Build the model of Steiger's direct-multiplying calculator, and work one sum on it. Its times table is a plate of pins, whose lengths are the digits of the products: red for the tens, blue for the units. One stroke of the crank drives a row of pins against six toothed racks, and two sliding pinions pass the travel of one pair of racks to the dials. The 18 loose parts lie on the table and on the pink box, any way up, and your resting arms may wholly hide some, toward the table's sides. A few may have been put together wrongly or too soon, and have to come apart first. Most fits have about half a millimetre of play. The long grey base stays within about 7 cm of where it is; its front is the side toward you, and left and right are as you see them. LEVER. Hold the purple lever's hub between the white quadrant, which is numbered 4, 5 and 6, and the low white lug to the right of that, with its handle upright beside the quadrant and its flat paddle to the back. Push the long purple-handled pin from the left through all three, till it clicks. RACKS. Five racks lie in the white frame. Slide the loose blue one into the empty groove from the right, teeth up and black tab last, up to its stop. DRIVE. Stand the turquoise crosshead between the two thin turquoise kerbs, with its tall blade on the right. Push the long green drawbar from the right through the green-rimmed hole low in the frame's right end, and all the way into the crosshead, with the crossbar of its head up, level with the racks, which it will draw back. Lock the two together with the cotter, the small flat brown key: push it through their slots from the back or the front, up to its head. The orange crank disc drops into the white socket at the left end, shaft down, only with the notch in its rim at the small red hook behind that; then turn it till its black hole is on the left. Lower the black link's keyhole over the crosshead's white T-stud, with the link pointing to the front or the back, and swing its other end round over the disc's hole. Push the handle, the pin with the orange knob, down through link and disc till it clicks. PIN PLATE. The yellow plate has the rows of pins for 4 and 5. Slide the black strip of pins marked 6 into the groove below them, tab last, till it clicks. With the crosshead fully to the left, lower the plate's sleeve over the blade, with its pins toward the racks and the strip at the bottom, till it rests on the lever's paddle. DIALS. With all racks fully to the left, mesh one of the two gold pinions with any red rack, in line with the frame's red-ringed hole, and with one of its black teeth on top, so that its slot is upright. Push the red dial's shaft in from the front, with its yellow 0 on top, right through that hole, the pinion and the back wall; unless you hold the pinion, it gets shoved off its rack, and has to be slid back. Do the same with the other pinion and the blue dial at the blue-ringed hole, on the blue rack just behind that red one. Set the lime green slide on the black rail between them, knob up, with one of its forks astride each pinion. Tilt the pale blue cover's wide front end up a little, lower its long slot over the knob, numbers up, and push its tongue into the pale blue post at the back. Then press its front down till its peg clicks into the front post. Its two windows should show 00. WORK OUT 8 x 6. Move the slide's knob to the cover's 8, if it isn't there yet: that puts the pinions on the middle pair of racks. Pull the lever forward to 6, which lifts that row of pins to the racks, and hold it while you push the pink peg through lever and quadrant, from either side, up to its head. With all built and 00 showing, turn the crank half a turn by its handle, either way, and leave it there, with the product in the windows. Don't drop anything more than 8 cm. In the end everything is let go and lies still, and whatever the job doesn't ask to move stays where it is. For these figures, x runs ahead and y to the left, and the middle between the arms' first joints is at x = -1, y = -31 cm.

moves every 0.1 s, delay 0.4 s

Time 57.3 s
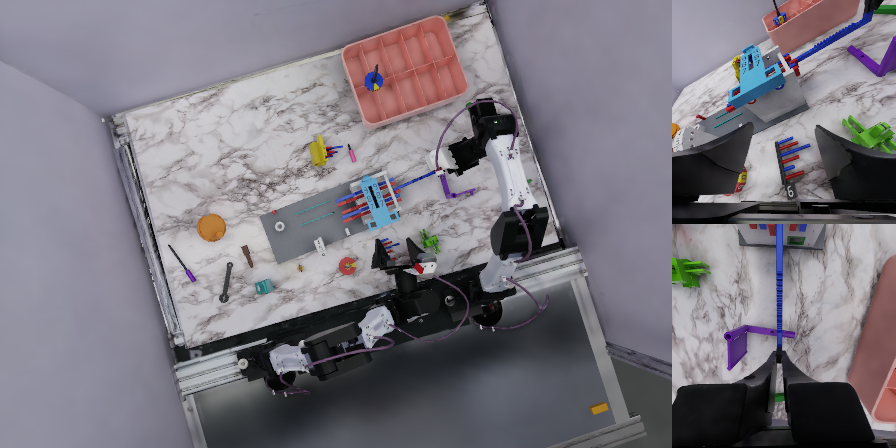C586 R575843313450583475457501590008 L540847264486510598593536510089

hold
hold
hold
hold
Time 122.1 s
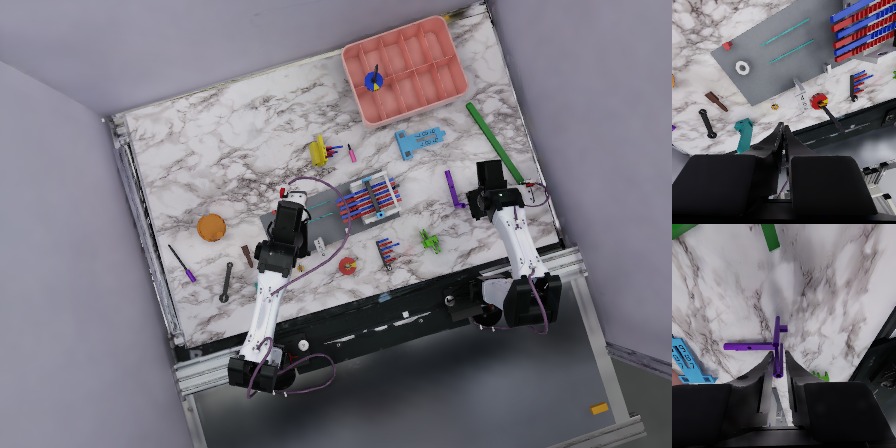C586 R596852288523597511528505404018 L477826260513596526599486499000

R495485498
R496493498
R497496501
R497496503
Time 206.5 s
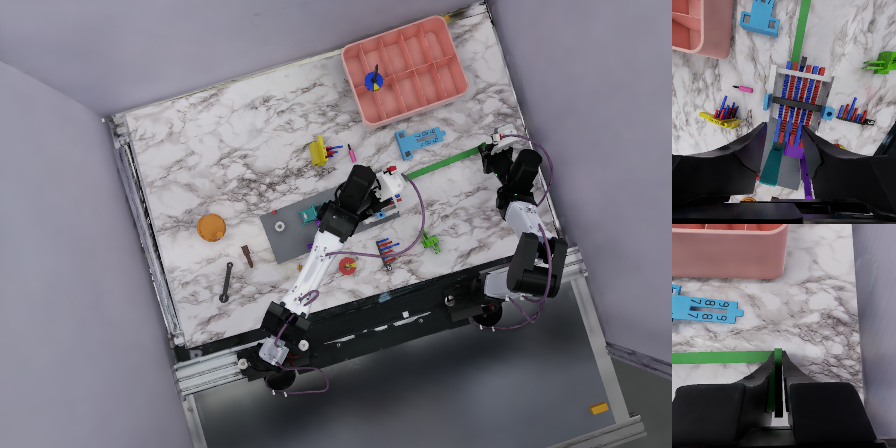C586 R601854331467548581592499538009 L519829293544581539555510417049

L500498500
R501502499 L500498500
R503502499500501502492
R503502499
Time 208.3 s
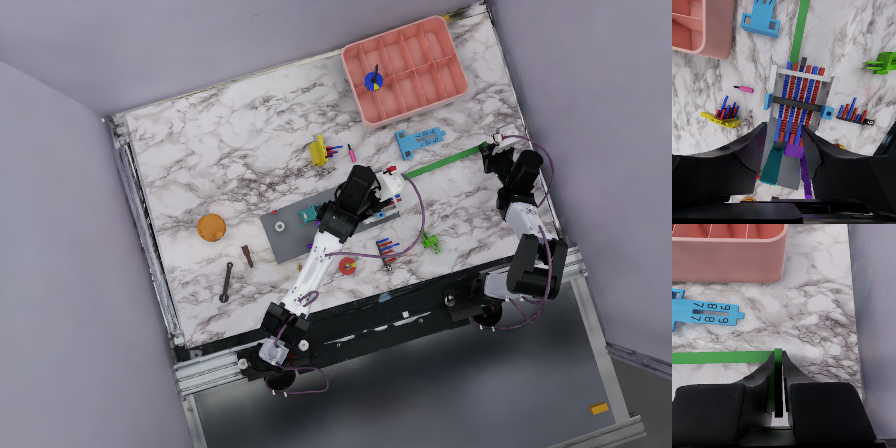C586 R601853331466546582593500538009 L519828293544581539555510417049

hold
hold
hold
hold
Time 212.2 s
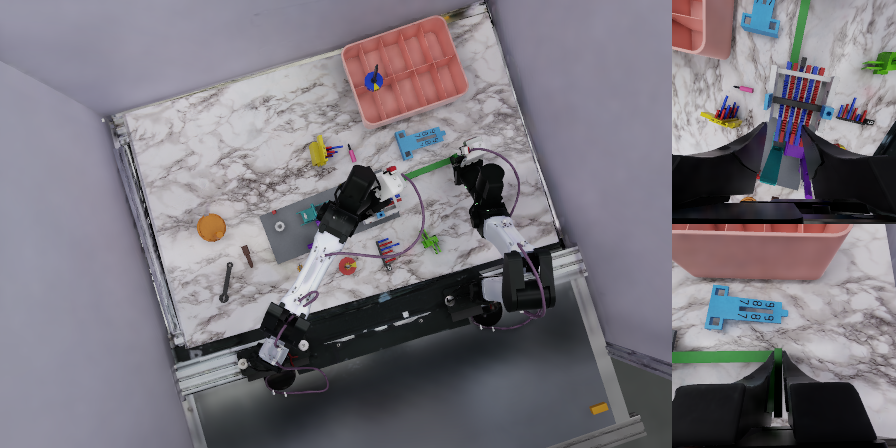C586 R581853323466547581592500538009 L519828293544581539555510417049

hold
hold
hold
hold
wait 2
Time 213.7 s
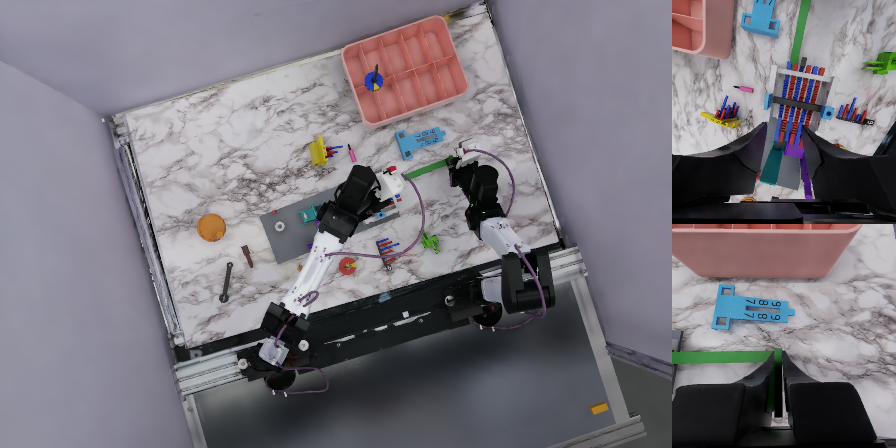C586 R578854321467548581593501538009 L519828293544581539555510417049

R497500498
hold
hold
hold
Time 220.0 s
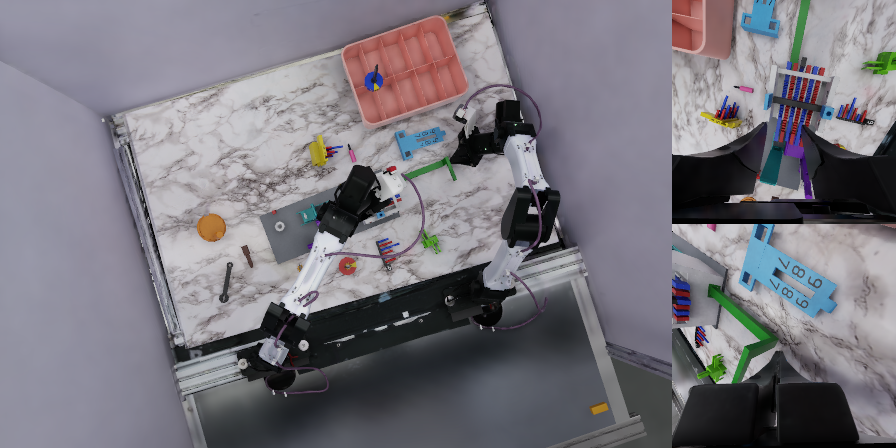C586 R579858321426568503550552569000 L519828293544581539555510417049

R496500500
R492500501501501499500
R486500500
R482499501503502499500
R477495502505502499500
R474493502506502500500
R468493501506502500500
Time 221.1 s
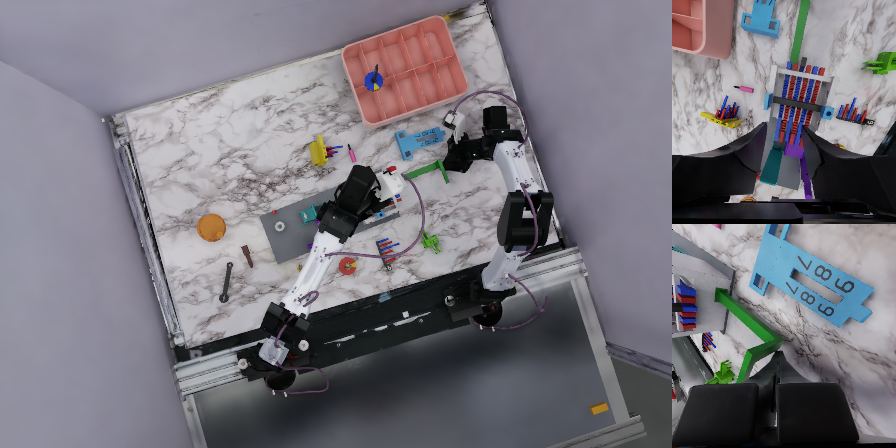C586 R571860316426568501551554567000 L519828293544581539555510417049

R462495499506503499500
R467495501506504499500
R470496502506504498500
R474496505507503498500
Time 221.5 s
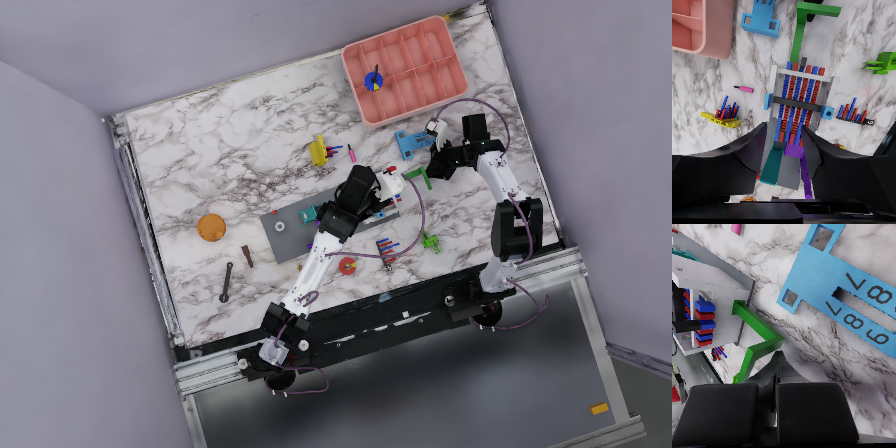C586 R559859310426567499550556567000 L519828293544581539555510417049

R477496507507503498500
R481496508507503499500
R484496508507502499500
R488496509508502500500
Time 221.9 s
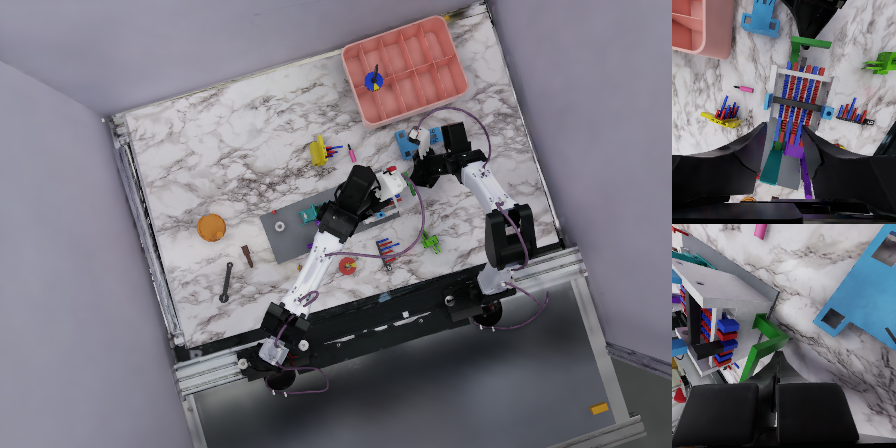C586 R548859304426567498549557566000 L519828293544581539555510417049

R490495509508501500500
R494495511508501500500
R495494513508501499500
R497495514508502499500
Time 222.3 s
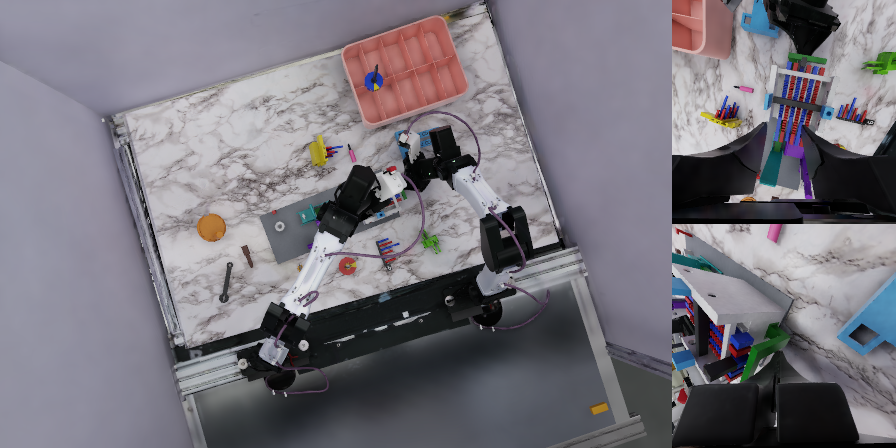C586 R542859301426567497549558565000 L519828293544581539555510417049

R497495514508502499500
R497495514508502499500
R497495514508501499500
R497495513508501500500
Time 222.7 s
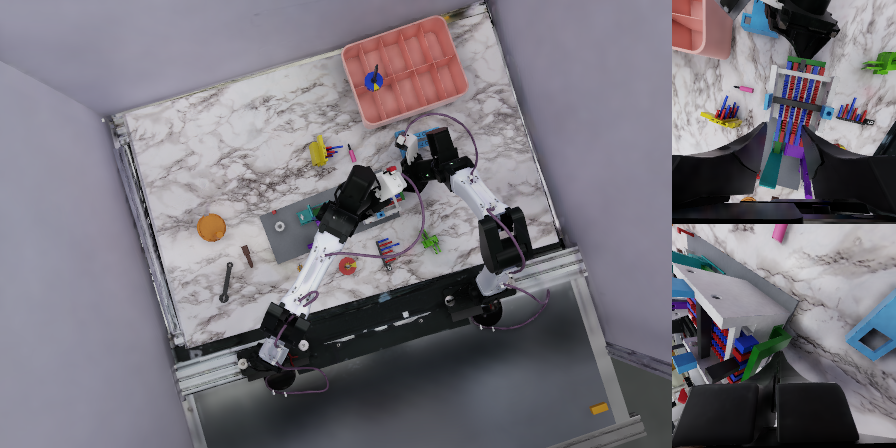C586 R541859301425567496549558565000 L519828293544581539555510417049

R497495513507501501500
R497495512507501501500
R496495511506500502500
R496496510505500502500
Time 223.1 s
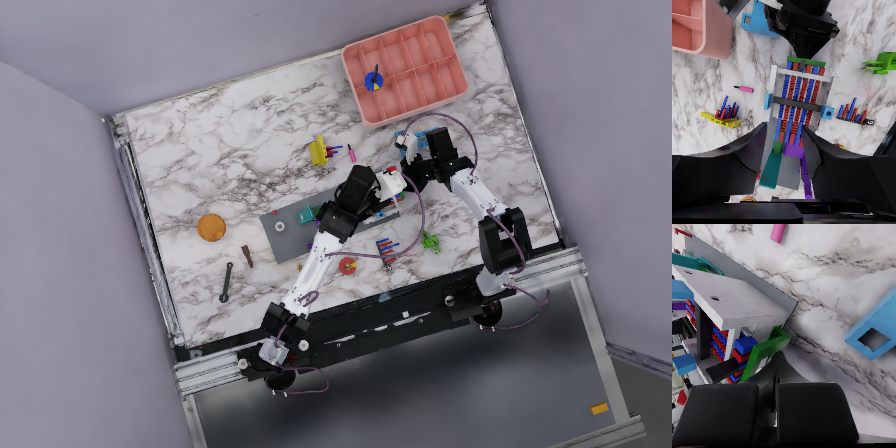C586 R542859301426568497550557565000 L519828293544581539555510417049

R496496508504499502500
R496496508504499502500
R496496508504499502500
R496496508504499502500
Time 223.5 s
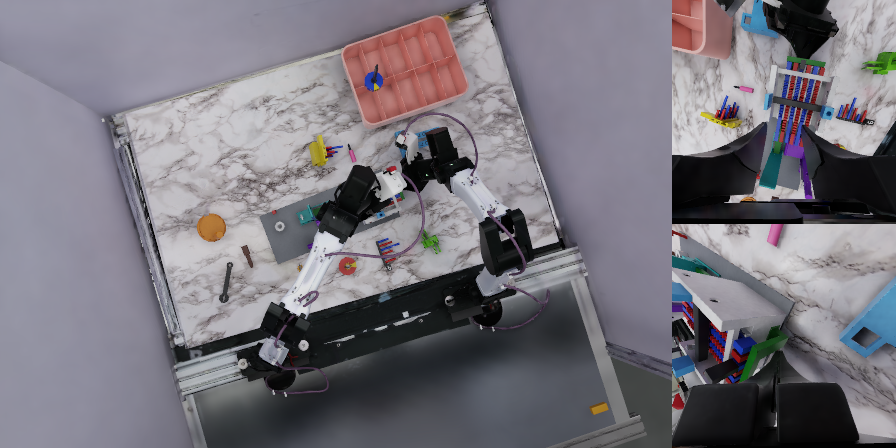C586 R542859302427569500551555566000 L519828293544581539555510417049

R496496507504499502500
R496496508504499502500
R496496507504499502500
R496496507504500502500
R496496507504500502500
R496496507504499502500
R494496507504499503500
R492495507504499504500
R492495507504499504500
R492495507504499504500
R492495507504499504500
R492495507504499504500
R492495507504499504500
R492495507504499504500
R492495507504499504500
R492495507504499504500
R492495507504499504500
R492495507504499504500
R492495507504499504500
R492495507504499504500
R492495507504499504500
R498496508504499503500
R505497510504499502500
R513493511504499501500
R521489511504499501500
R521486510503500501500
R521486504500501501500
R516494492494500500500
R512501484490499499500
R508505481489498499500
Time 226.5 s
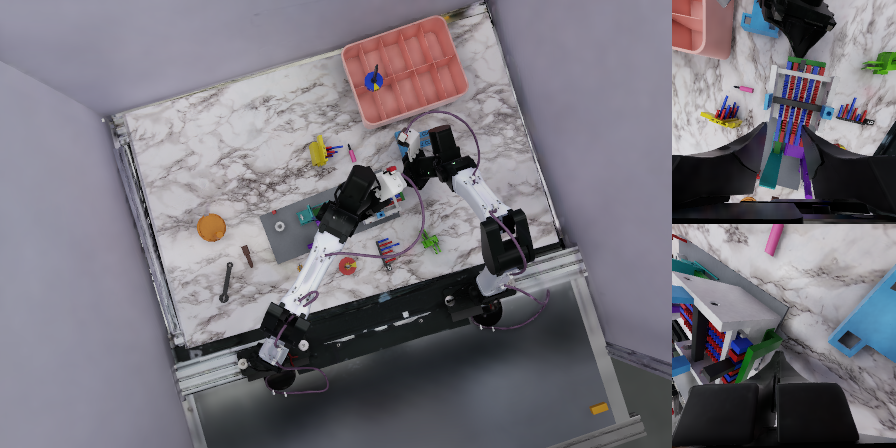C586 R544857308426567507550549571000 L519828293544581539555510417049

R508505480488498498500
R508505480488499498500
R508505480488499498500
R508507479487499498500
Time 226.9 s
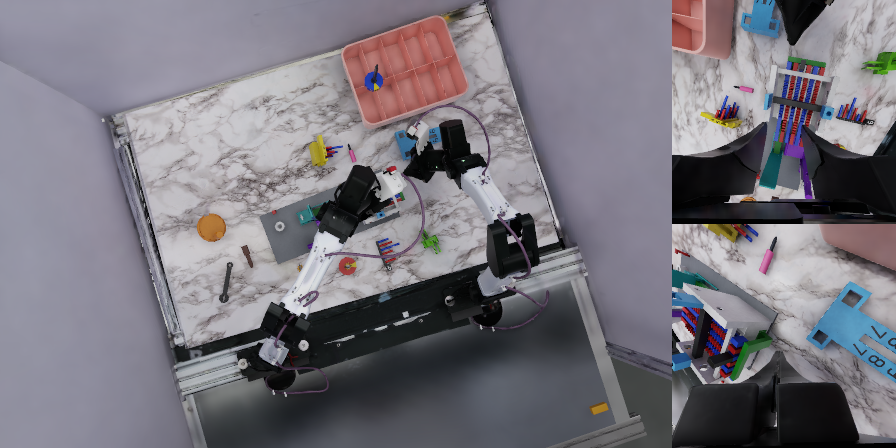C586 R546854311425566512551545573000 L519828293544581539555510417049

R508507479487499498500
R506507481488499498500
R506507483490500498500
R504508485491500498500
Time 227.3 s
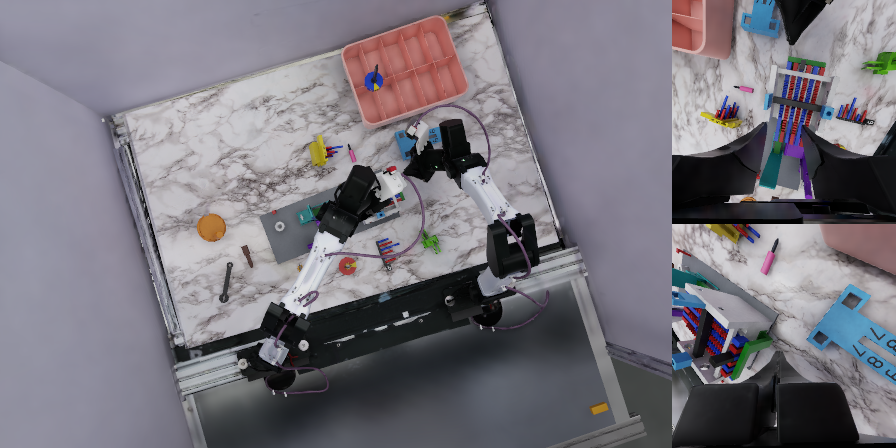C586 R546853311425565511550545574000 L519828293544581539555510417049

R503507488493500498500
R502506492495500498500
R501506495497500499500
R501504498
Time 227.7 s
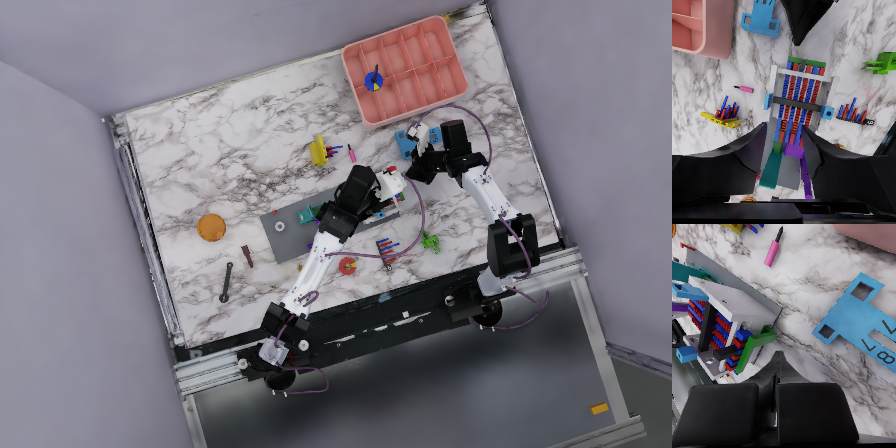C586 R547853308425566506550550571000 L519828293544581539555510417049

R500502500
hold
hold
L491499500499496501500
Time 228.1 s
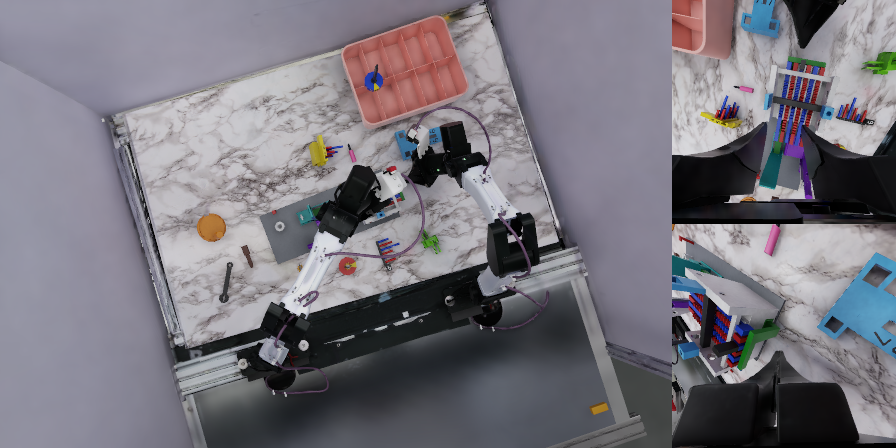C586 R548854306426567503550552569000 L519828293544581539555510417049

L482499500497492501500
L465497498495486501505
L449494496492480502505
L430490491491473502509
L419484487490469502506
L415484480490466501500
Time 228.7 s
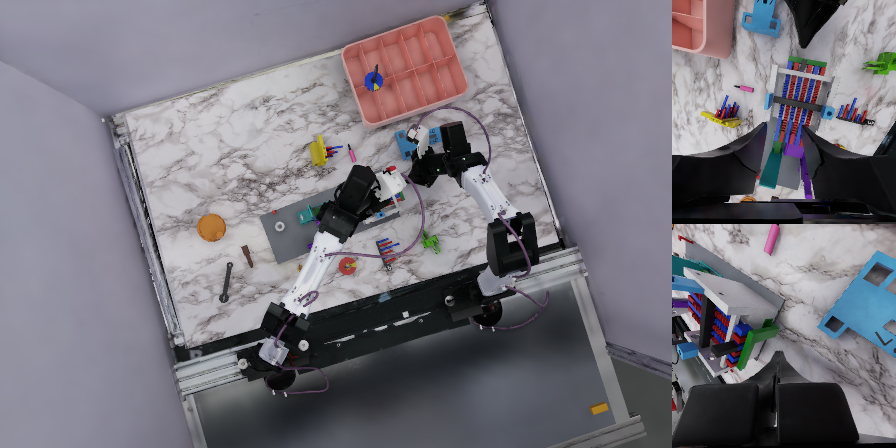C586 R548855306426567503550552569000 L517828293543581540557510419050

L415486477490464501500
L418495471490463500500
L420503468489463500500
L423513463490463499500
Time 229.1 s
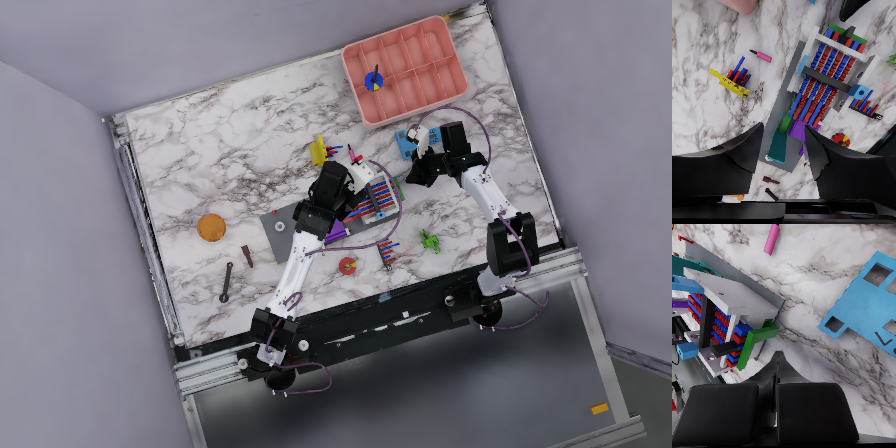C586 R548855306426567503550552569000 L499826293533584543574506433059

L425518462491462499500
L432526459492463499500
L439528461494465500500
L448530463496468500500
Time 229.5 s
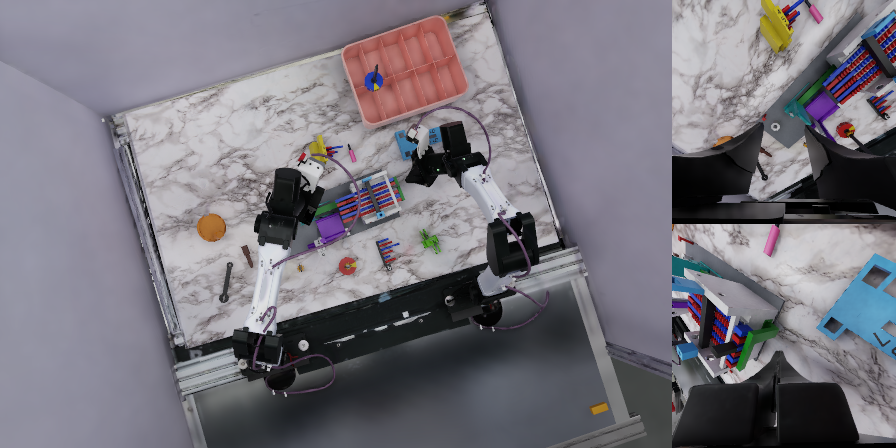C586 R548855306426567503550552569000 L473823287517587546593501463059

L454531463497471500500
L462528466498474500500
L467526467498476501500
L474523473499480501500
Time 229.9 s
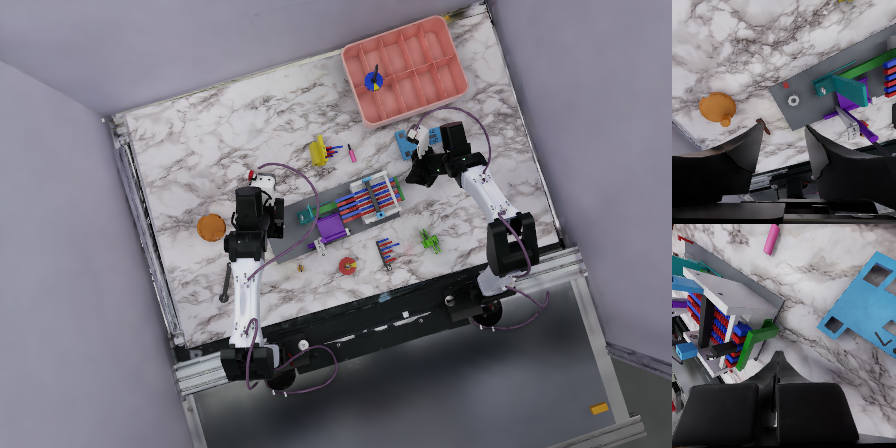C586 R548855306426567503550552569000 L452831273502592540600498498059

L477522475499482501500
L482521483500486501500
L486521490500490501500
L491518495500494501500
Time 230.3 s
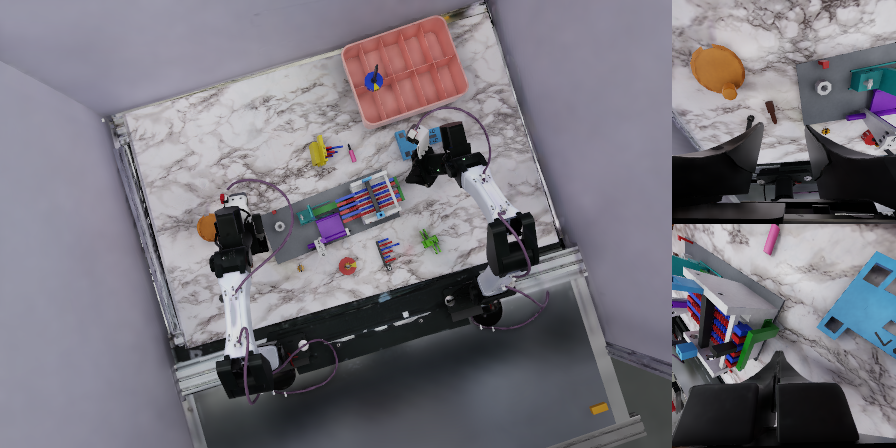C586 R548855306426567503550552569000 L441841261494594534597498523059

L494515497499496501500
L496511498499497501500
L496509498498497501500
L497509496498497501500
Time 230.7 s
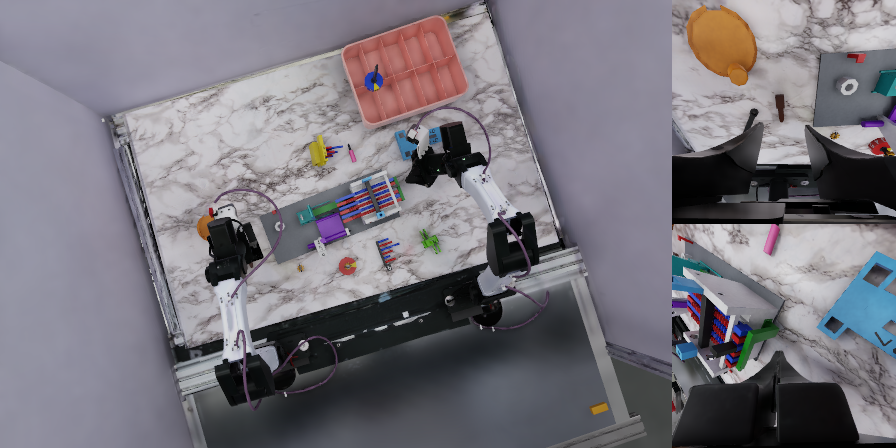C586 R548855306426567503550552569000 L437847255491594532594498534059

L497509495497497501500
L497509495497497500500
L498509495497497500500
L498508495497498500500
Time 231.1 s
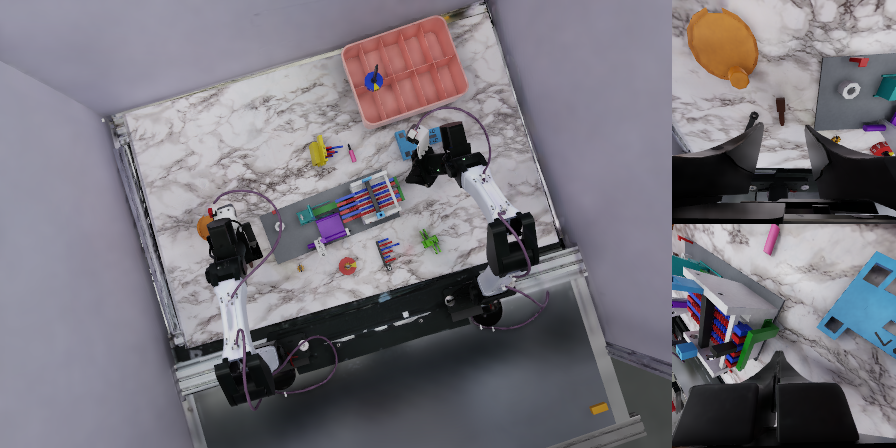C586 R548855306426567503550552569000 L436848256490594534594498534059

L498507496497498500500
L498504498
hold
hold
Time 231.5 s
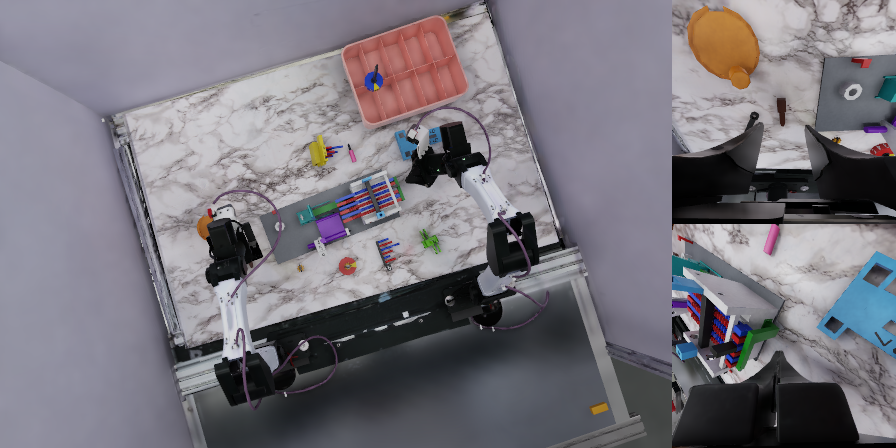C586 R548855306426567503550552569000 L436849255489594532593498536059

hold
hold
L499502504501500500490
L498505507502500501490
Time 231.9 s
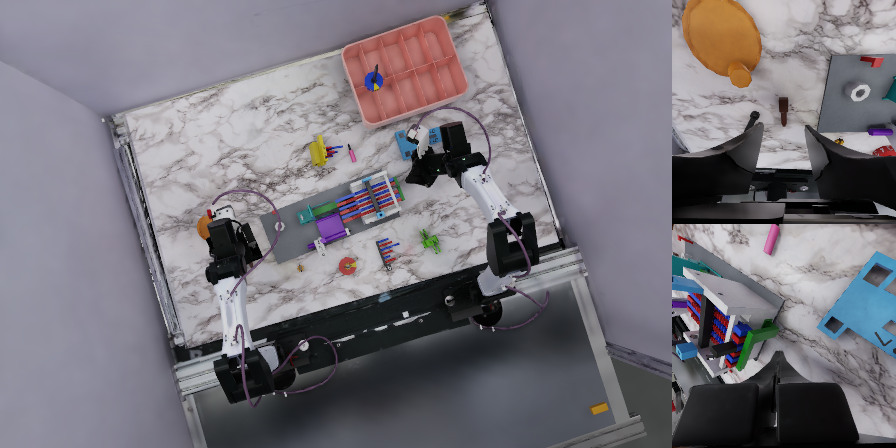C586 R548855306426567503550552569000 L435850254489595530593499537059

L497513510502500501484
L496519512501500500490
L496523511500500500493
L496524511
L497521509
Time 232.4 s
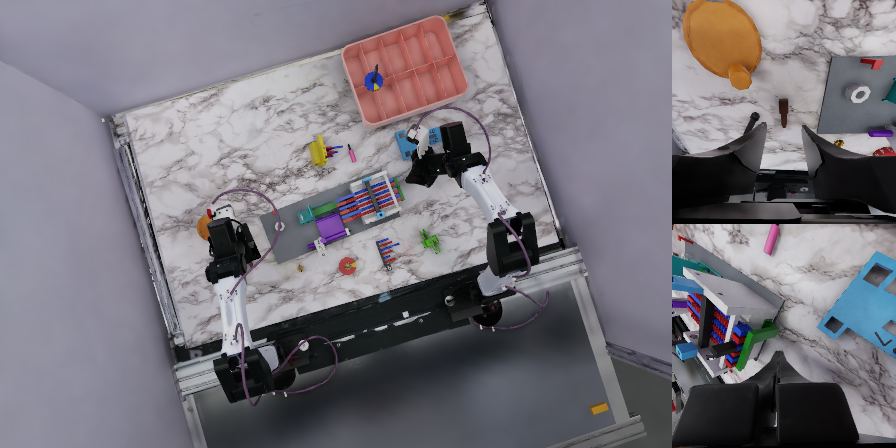C586 R548855306426567503550552569000 L435851255488594531593499537047

L498518508501500500500
L498513506
L499510504500500500500
L499506502
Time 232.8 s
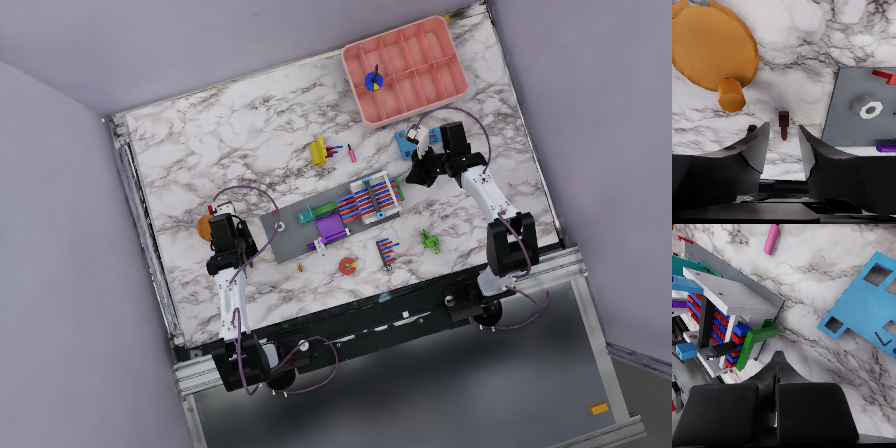C586 R548855306426567503550552569000 L434858257489595529593500537041

L500503501
hold
hold
hold
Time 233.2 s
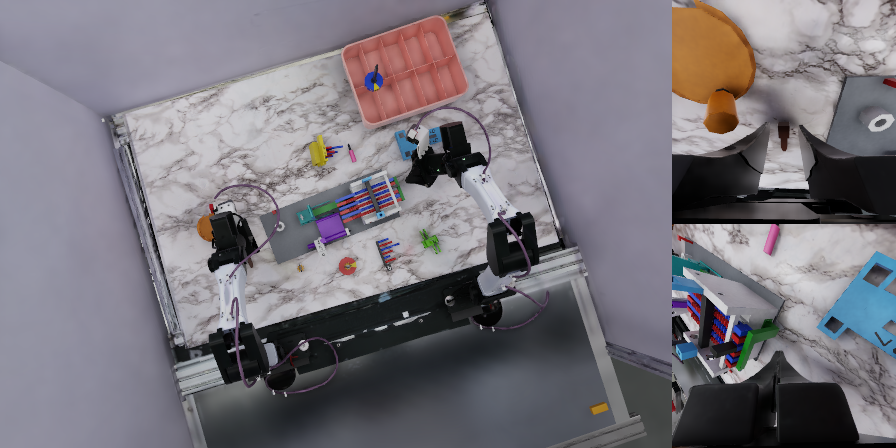C586 R548855306426567503550552569000 L434863258489595529593500537041

L500501499500500500460
L500501499500500500460
L500501499500500500474
L500500500500500500484
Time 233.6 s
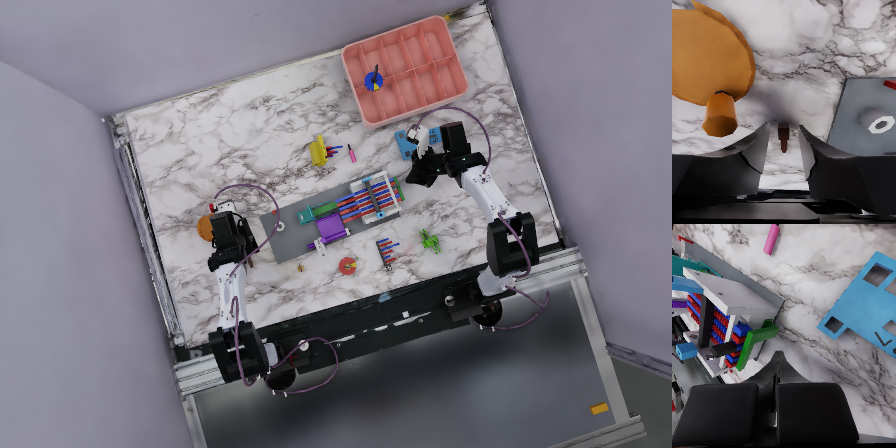C586 R548855306426567503550552569000 L434863259489595529593500537041

L500500499500500500484
L500500499500500500484
L500495499
L500489499
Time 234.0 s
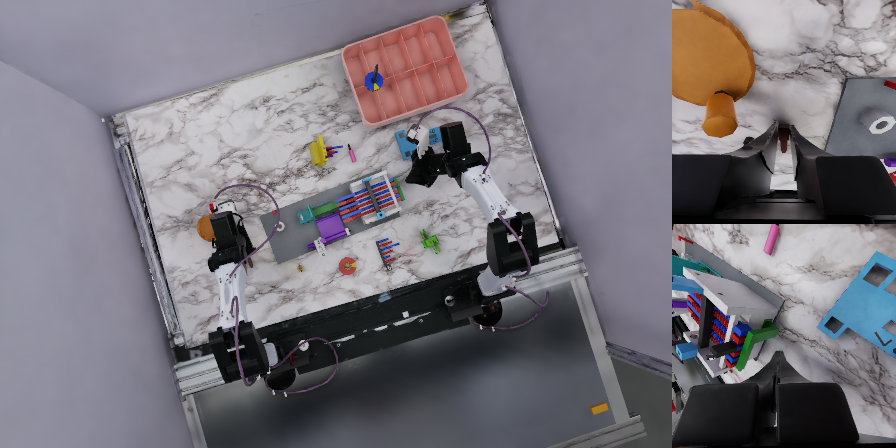C586 R548855306426567503550552569000 L434863259489595529593500537016

L500479499
L500470499
L500465500
L499462505
L499469506503500501490
L499477503
L500483502
L499484503
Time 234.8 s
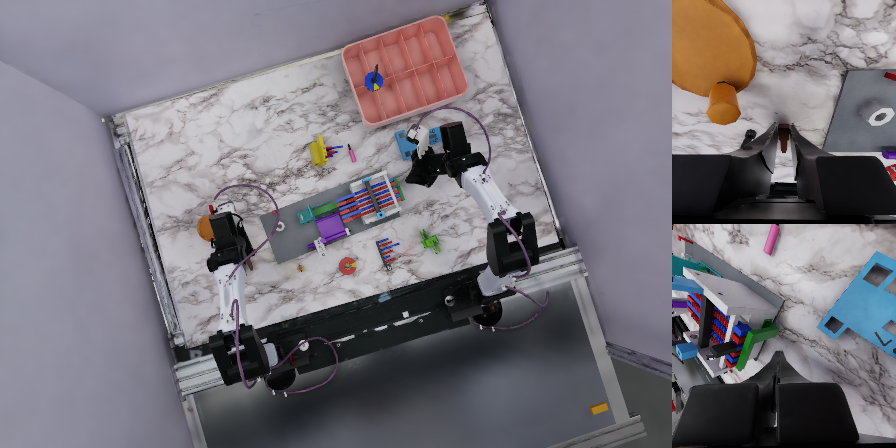C586 R548855306426567503550552569000 L434860257489596527593500538016

L499483505
L499483506503500501490
L499484506503500501490
L499488505
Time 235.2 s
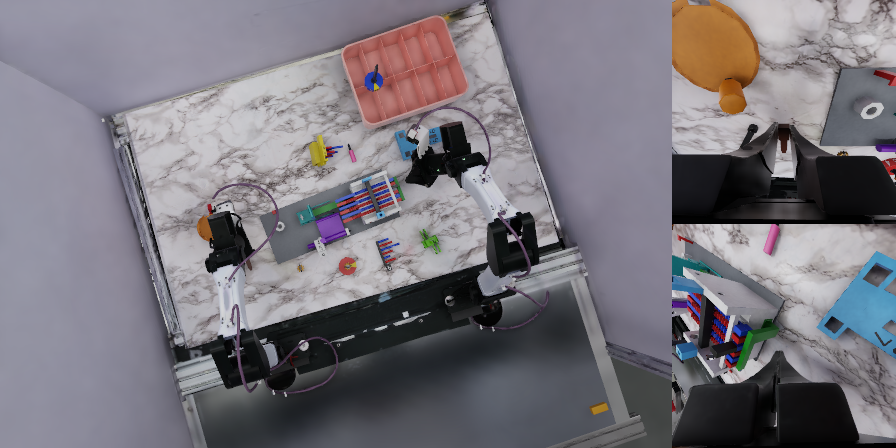C586 R548855306426567503550552569000 L434857257489596527593500538016

L500495502
hold
L501503499
L501502499
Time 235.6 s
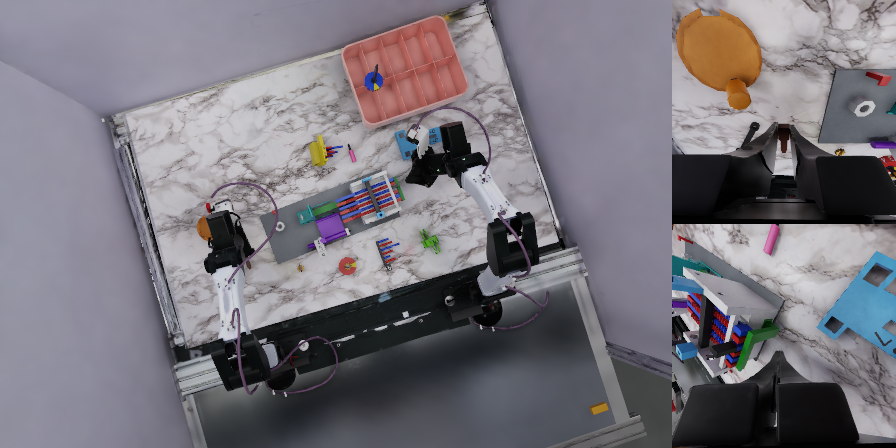C586 R548855306426567503550552569000 L433853259488595529593500538016

L500502500
L501502500
L501502500
L500502500
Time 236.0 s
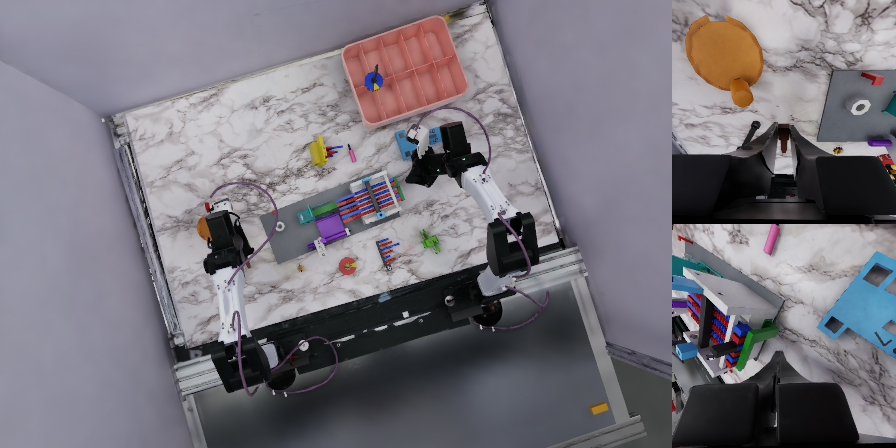C586 R548855306426567503550552569000 L433853258488595529592500538016

L500502500
L500502500
L500502500
R499495497498501499500 L502500504499500499490
R498489494496501498500 L504498509498499499490
R495474494495502497500 L508494523497499498490
R493458496496502496500 L511490534497498498490
R483439501501504496500 L520487549497499498490
R475429501504505496500 L526487556496498498490
R460436494507507496500 L533489560496498498490
R449448489507509497500 L537493559495498498490
R442466483507510498500 L542499552495498498490
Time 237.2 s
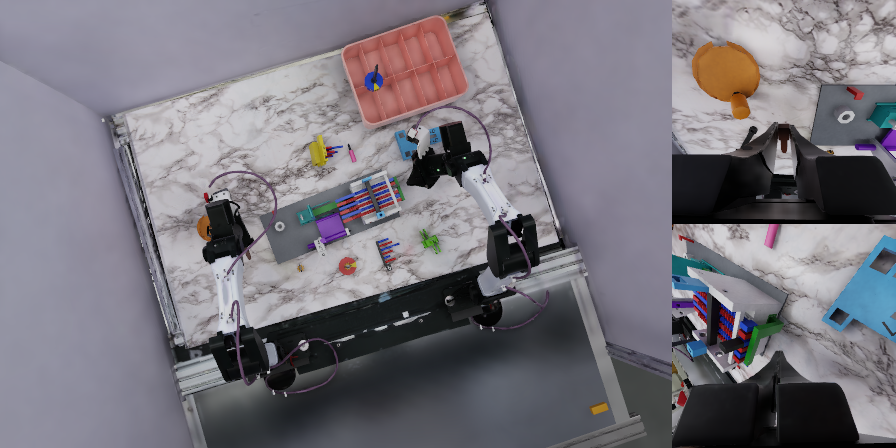C586 R548851305428570501553554565000 L434850267489595529592499539016

R440477485508511501500 L545502547495498498490
R445483488509511504500 L547507539496498498490
R450487488508511506500 L547509535497498499490
R459493489507510507500 L543517524497498499490
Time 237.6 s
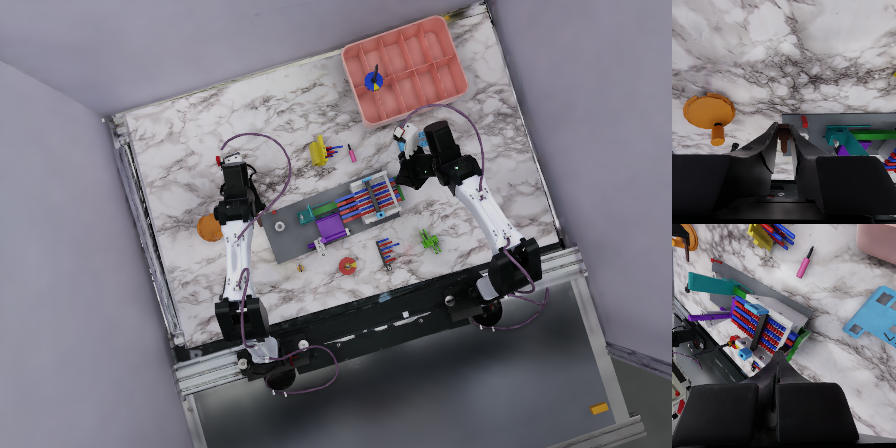C586 R533833300431572507557547567000 L445845293490595530592497538016

R463495490507508508500 L539523516498498500490
R471498493506507507500 L527529498496498501490
R475499495506505507500 L518530488496498502490
R481498497505504506500 L510527482497498502490
